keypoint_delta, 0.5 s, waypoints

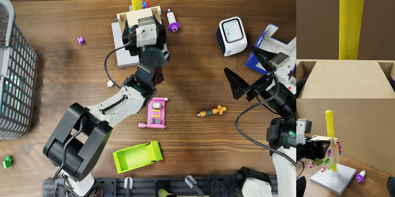R 242 592 279, -62 3 79, 79 0 62, 95. L -25 650 436, -20 1 98, 98 -3 20, 76. Camera 903, 0 96 29, 100 0 0

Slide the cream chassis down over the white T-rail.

R499501499497499499505498504 L504503500460516492540501509
